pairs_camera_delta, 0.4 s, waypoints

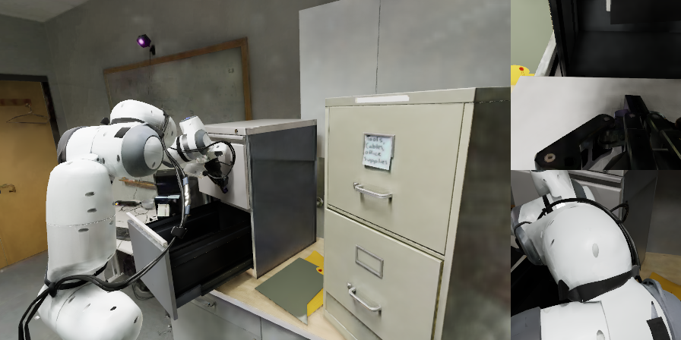R -135 87 1156, 34 81 47, -66 -15 74, 0. Camera 760, -5 -97 -24

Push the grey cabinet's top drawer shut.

position x=+7 y=-4 z=+6 rotation rx=-0.1 ry=-1.2 rz=-1.2
